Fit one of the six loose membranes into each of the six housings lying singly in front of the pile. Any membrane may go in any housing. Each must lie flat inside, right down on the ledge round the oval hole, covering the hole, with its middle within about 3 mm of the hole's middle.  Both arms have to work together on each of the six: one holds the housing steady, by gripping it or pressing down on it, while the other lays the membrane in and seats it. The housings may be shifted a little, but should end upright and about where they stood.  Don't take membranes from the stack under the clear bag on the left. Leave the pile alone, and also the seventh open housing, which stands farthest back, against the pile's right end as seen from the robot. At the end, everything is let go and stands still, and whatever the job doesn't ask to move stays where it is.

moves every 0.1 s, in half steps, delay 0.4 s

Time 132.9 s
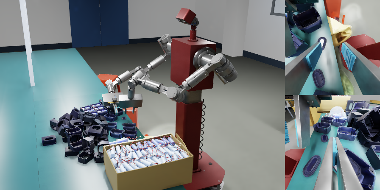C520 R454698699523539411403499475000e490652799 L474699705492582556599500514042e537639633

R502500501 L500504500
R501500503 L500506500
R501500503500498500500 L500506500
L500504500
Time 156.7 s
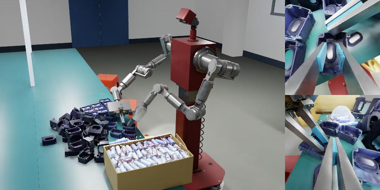C520 R466701668524540412404499473000e493644771 L473706668443582504507500600020e566671635

R499502502e482482504 L499494502
Re481482506 L499494502
Re481482506 L500496500
Re481482506 L500496500
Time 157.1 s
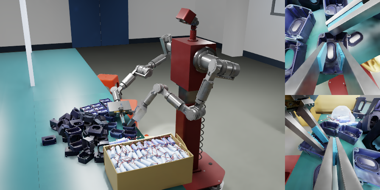C520 R466701668524540412404499473000e493644771 L473706668443582503506501600020e566671635

Re481482506
Re481482506
Re481482506
Re481482506
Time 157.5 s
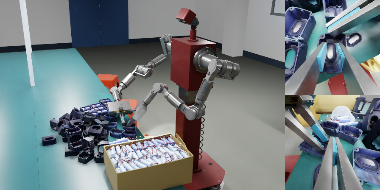C520 R466701668524540412404499473000e493644771 L473705668443582503506500600020e565671635

R500502500e491486497 L501502504500500500480
Re488484498 L502502507500500500480
R498502499e485488505 L502502505
Re485490507 L503502503
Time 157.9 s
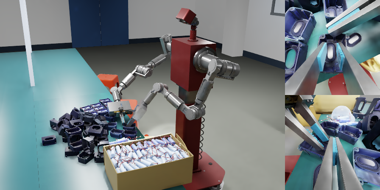C520 R466701668524540412404499473000e493644771 L473705668443582503506500600020e565671635

R497500501e487490506 L502502505
Re489492507 L501502504
L501500504
Re490494505 L501498504
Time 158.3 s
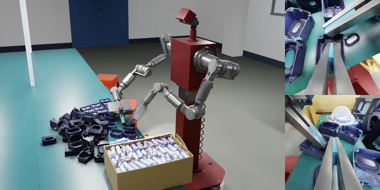C520 R466701668524540411404499473000e493642771 L473705669443582504507500600000e565671636

Re489494507 L501498504
Re489494507 L501500504
Re489494507 L501500504
Re489494507 L501500504
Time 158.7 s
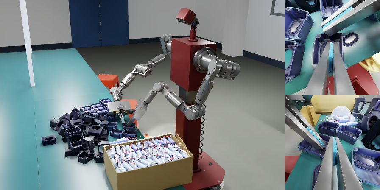C520 R466701668524540411404499473000e492642771 L474705671443582504507500600000e565671636

Re489494507 L501500504
Re489494507
Re489494507 L501500503
Re489494507
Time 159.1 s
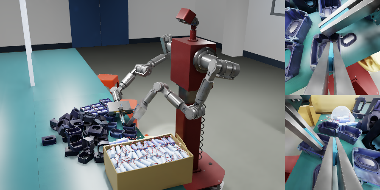C520 R466701668524540411404499473000e492642771 L474705671443582504507500600000e565671637

Re489494507
Re489494507
Re489494507
R503502503500502500500 L500506500500502500500
R505506504500506500500 L499512502500504500500
R505506504e533556520 L497512501
R509510505 L498510499
L501508498
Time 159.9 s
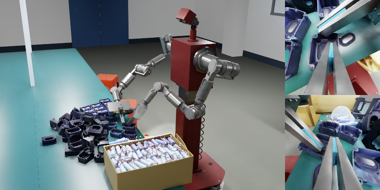C520 R466701668524540411404499473000e493643771 L474705672443582504507500600000e565671637

L503508499
R501498498 L501504496
R501496498 L498500493
R501500498 L499500491
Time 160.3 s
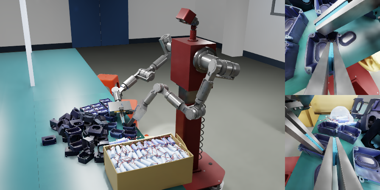C520 R466701669522539411403499476000e497651774 L473707673443582505508500600000e566671637

R502502501 L499500491e505504504
L501492498e500500511
L499482508
L499486508
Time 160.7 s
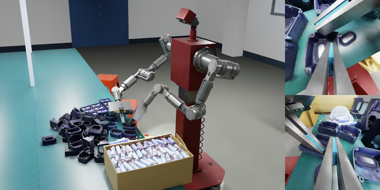C520 R466701669522539411403499476000e497651774 L473707673442581505508499600000e566671637

L498494506
R500500500 L500504500
R501498498 L501508498
L501510498
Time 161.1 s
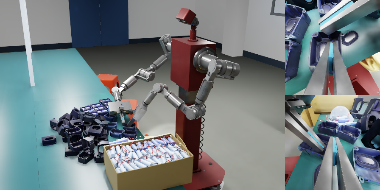C520 R466701668522539411403498476000e497651774 L474706672443582504508500600000e566671638

R500502500 L501508498
L503508499
L504508501
L504508499
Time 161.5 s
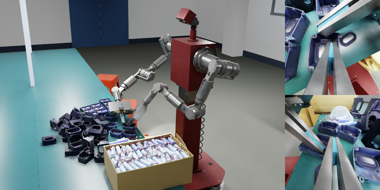C520 R466701668522540411403499476000e497651774 L473706672443582505508500600000e566671638

L503508499
L500504494
R502500501 L500500489
L501500490
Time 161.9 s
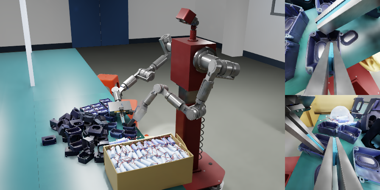C520 R466701668522539411403499476000e497651774 L474707672442582505508500600000e567672638

L501500490
L502502488
R500502500 L501500485
L496496492
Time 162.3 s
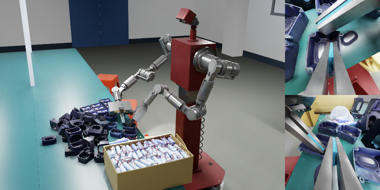C520 R467701668522539411403499476000e497651774 L473707672442581506509499600000e567672637

L492492499
R498492499 L496484501
R496482499 L498474499
R498486499 L500480500500502500524
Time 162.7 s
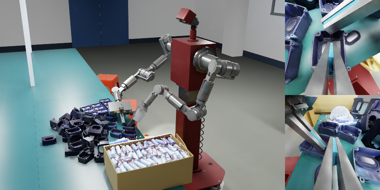C520 R467701668522539411403499476000e497651774 L474707670442581505508499600000e567672636

R498492499 L500488500500502500524
R501494498 L498492499500500500510
R500494500 L498492499
R500494500 L500492500
